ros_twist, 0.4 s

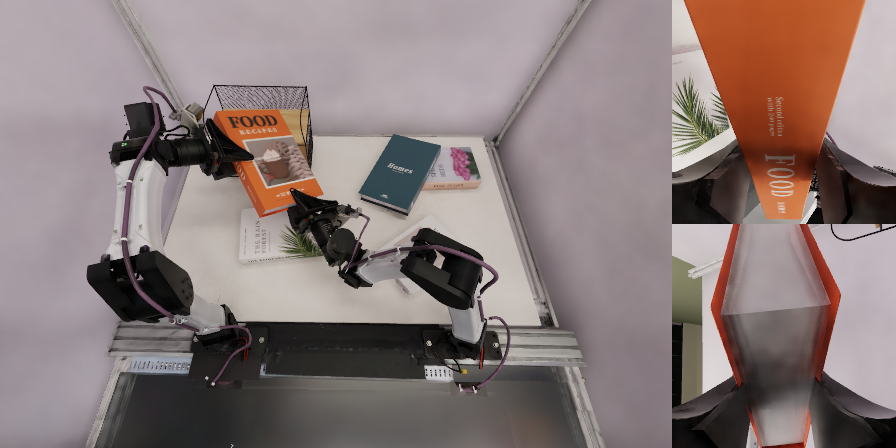R 302 137 235, 85 48 21, -6 49 -87, 37. L 357 249 304, 54 -72 -44, 0 -52 85, 47. Camera -122 16 845, 50 2 -87, 2 -100 -1

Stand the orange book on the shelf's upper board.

right_twist: {linear: {x: -0.003, y: 0.002, z: -0.002}, angular: {x: -0.01, y: 0.00, z: 0.00}}
right_gripper: {position: 0.027}
left_twist: {linear: {x: -0.001, y: 0.000, z: 0.000}, angular: {x: 0.01, y: -0.01, z: 0.00}}
left_gripper: {position: 0.024}
